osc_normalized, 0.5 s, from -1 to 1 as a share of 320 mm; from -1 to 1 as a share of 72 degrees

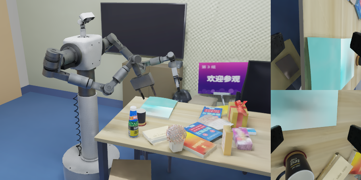R 513 58 168, 40 12 -91, 92 -2 40, 93. L 662 471 111, 34 -63 -70, -1 -75 67, 93. Camera 1034 -1675 877, -32 88 -34, 94 34 0

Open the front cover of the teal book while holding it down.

done
